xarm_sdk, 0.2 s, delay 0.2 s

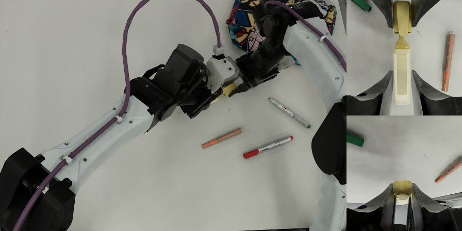R 403 -159 63, -13 26 -96, -89 -46 0, 23. L 369 -84 72, 23 -65 -72, -89 -43 10, 23. Camera 143 0 758, 27 -1 -96, -4 -100 -1
right.set_servo_cartesian([402.9, -159.1, 62.8, 179.9, 16.7, -62.9])
right.set_gripper_position(232)
left.set_servo_cartesian([368.5, -83.6, 72.3, 171.9, -43.3, -58.6])
left.set_gripper_position(230)

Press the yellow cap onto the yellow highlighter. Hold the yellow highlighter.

right.set_servo_cartesian([393.9, -140.1, 61.8, 179.5, 17.7, -62.4])
right.set_gripper_position(0)
left.set_servo_cartesian([371.7, -88.8, 78.4, 172.1, -45.2, -59.1])
left.set_gripper_position(0)
